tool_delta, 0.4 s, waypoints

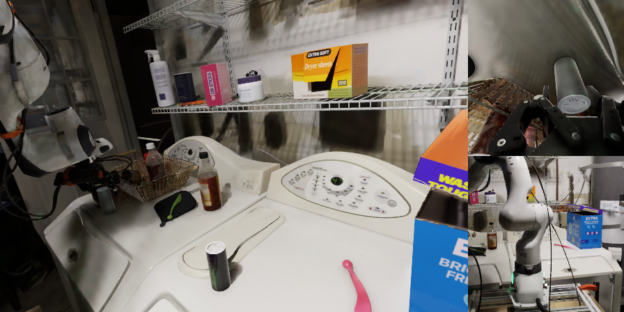R -509 357 878, 0 94 35, -100 0 0, 64. Camera 412, -4 29 96, 99 13 0

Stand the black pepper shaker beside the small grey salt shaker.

R490496463500501501501
